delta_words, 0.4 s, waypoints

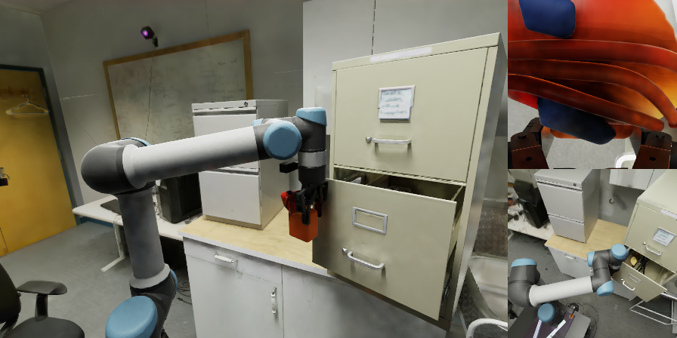R 153 310 660, 2 100 3, 72 -3 70, 53. Camera 645, -1 24 97, 100 5 0

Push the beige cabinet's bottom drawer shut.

R right 28 up 2 away 27 tipaway 0 close 40
